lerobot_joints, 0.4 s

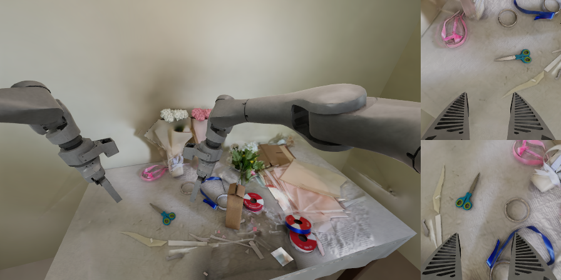R joints 40 -5 -108 -57 61 -51 44, 558 85 107, -2 28 -96, 97 -23 -9, 109. L joints -67 74 128 -101 -52 59 -42, 501 400 164, 12 -12 -99, -69 -72 0, 94. Base. Camera 47 26 667, 85 0 -52, -1 -100 -1
{"right_j1.pos": 39.9, "right_j2.pos": -4.7, "right_j3.pos": -107.9, "right_j4.pos": -57.3, "right_j5.pos": 61.1, "right_j6.pos": -51.0, "right_j7.pos": 44.1, "right_grip.pos": 91, "left_j1.pos": -67.0, "left_j2.pos": 74.1, "left_j3.pos": 128.2, "left_j4.pos": -100.6, "left_j5.pos": -52.5, "left_j6.pos": 59.4, "left_j7.pos": -41.9, "left_grip.pos": 78, "forward.pos": 0.0, "left.pos": 0.0, "turn_left.pos": 0.0}

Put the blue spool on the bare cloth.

{"right_j1.pos": 40.7, "right_j2.pos": -8.6, "right_j3.pos": -112.4, "right_j4.pos": -46.2, "right_j5.pos": 57.7, "right_j6.pos": -47.1, "right_j7.pos": 57.2, "right_grip.pos": 92, "left_j1.pos": -67.0, "left_j2.pos": 74.1, "left_j3.pos": 128.2, "left_j4.pos": -100.6, "left_j5.pos": -52.5, "left_j6.pos": 59.4, "left_j7.pos": -41.9, "left_grip.pos": 80, "forward.pos": 0.0, "left.pos": 0.0, "turn_left.pos": 0.0}
